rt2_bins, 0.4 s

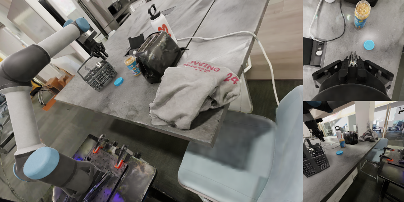R 697 358 173, 4 -22 -98, -99 -17 0, 21. Camera 136 -719 504, 40 70 -60, 47 -71 -52

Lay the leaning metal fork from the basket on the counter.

0 131 122 142 136 129 128 255
